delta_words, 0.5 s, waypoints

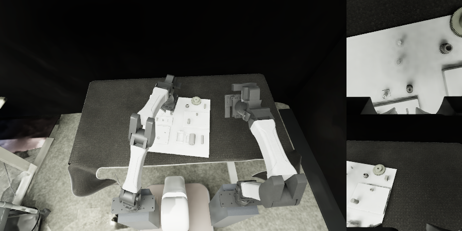R 265 769 518, -5 67 74, 100 0 7, 73. L -53 933 633, 8 95 31, 95 2 -31, 34. Camera 996, -2 84 55, 100 3 0

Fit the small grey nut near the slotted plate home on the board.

R right 0 tipaway 0 L right 9 down 2 away 7 tipaway 1 cw 1 tipright 1 close 1
